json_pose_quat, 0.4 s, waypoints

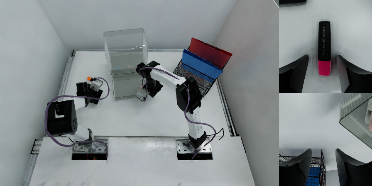R 343 -89 98, 2 -14 -99, 64 76 -10, 45. L 319 327 25, 66 -14 -74, -40 -90 -19, 53. Camera -166 17 965, 48 0 -88, 0 -100 0
{"right": {"position": [0.343, -0.089, 0.098], "rotation": [0.031, 0.342, 0.937, -0.062], "gripper": 0.045}, "left": {"position": [0.319, 0.327, 0.025], "rotation": [0.014, -0.905, 0.227, -0.361], "gripper": 0.053}}

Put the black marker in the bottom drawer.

{"right": {"position": [0.366, -0.151, 0.112], "rotation": [0.076, 0.398, 0.914, -0.028], "gripper": 0.050}, "left": {"position": [0.321, 0.327, 0.023], "rotation": [0.015, -0.904, 0.228, -0.361], "gripper": 0.054}}
